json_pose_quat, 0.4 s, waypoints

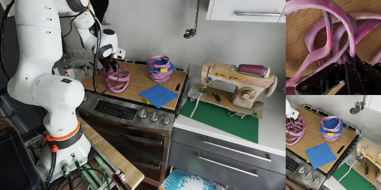R 530 356 133, 23 33 -92, 14 92 37, 6. Camera -78 -518 646, 59 56 -59, 68 -73 -2
{"arm": {"position": [0.530, 0.356, 0.133], "rotation": [0.101, 0.091, 0.975, 0.178], "gripper": 0.006}}

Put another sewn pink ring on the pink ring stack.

{"arm": {"position": [0.615, 0.281, 0.269], "rotation": [0.107, -0.016, 0.976, 0.188], "gripper": 0.000}}
